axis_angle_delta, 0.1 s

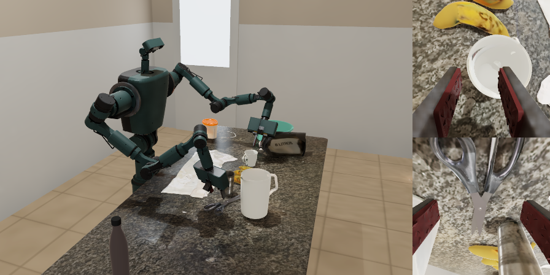R 512 -332 78, 15 34 -93, -91 42 1, 64. L 567 194 114, -10 -61 -79, -99 4 10, 26. Camera 948 -1679 847, -32 88 -34, 94 34 0

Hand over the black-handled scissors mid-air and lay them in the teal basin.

right position: 0.6 1.2 -2.5; rotation: -0.01 -0.04 1.00 0.4; gripper: 6.3
left position: -3.8 -2.2 3.8; rotation: 0.07 -0.51 -0.86 11.7; gripper: 3.2
